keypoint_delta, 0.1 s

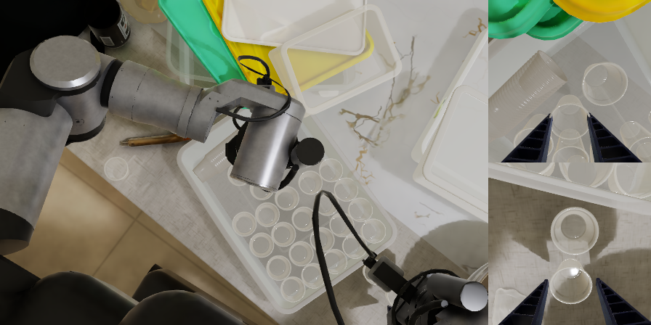R 277 925 -87, -10 99 9, 65 0 76, 55. L 33 921 160, 1 99 14, 100 -1 -1, 41. Camera 965, 0 99 16, 100 0 0

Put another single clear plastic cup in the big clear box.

R499501500510500513488501486 L500501502515499500485500501
